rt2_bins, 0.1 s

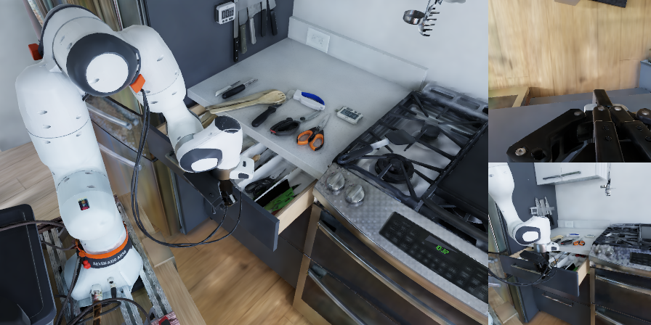R 346 39 -82, -7 7 -99, -20 98 9, 0. Camera 33 -660 873, 35 61 -71, 87 -50 0

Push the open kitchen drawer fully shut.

0 139 131 128 128 121 130 255
